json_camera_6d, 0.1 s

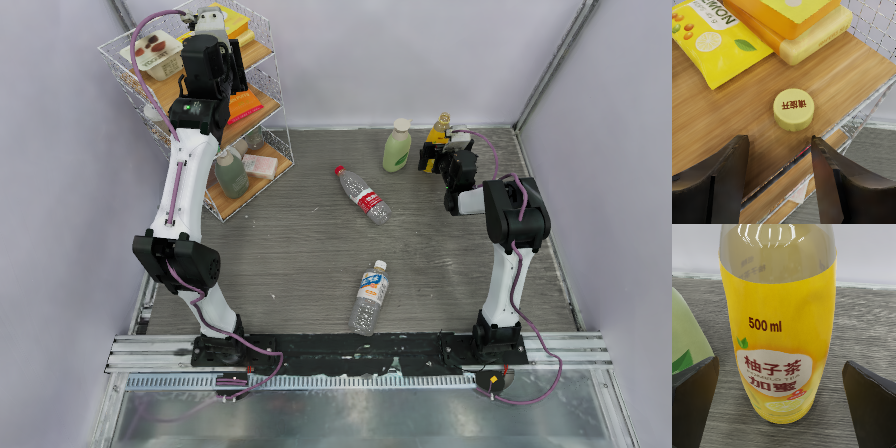R 307 -223 1114, -9 -79 60, 100 -9 4, 87. L -243 -338 805, -13 -74 66, 99 -11 7, 44. Camera 959, -1 -50 -87
{"right": {"position": [0.307, -0.223, 1.114], "rotation": [-0.022, -0.601, -0.799, 0.996, -0.087, 0.037], "gripper": 0.087}, "left": {"position": [-0.243, -0.338, 0.805], "rotation": [-0.026, -0.660, -0.751, 0.991, -0.115, 0.066], "gripper": 0.044}}

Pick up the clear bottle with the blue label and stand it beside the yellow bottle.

{"right": {"position": [0.308, -0.199, 1.058], "rotation": [-0.020, -0.673, -0.739, 0.998, -0.061, 0.029], "gripper": 0.087}, "left": {"position": [-0.217, -0.308, 0.760], "rotation": [-0.016, -0.608, -0.794, 1.000, -0.024, -0.003], "gripper": 0.045}}
